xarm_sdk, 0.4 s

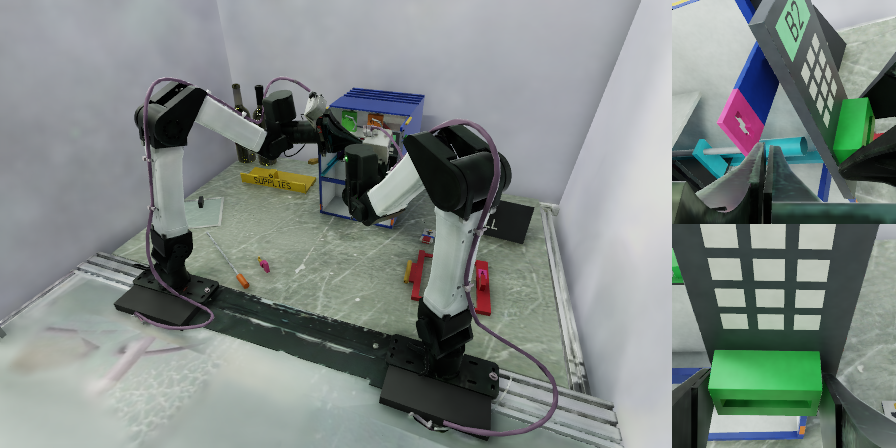R 368 -83 196, 100 -6 -3, -6 -100 0, 46. L 386 -7 271, 18 -98 9, -89 -20 -41, 0. Camera -447 -266 627, 77 29 -58, 35 -94 0
right.set_servo_cartesian([368.2, -83.0, 195.6, 176.2, -88.5, 0.5])
right.set_gripper_position(451)
left.set_servo_cartesian([386.0, -7.5, 271.4, -77.5, -64.9, 179.2])
left.set_gripper_position(0)

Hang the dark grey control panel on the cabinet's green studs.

right.set_servo_cartesian([372.0, -84.2, 195.7, 228.0, -88.4, -50.8])
right.set_gripper_position(0)
left.set_servo_cartesian([386.2, -7.5, 271.2, -77.5, -65.0, 179.2])
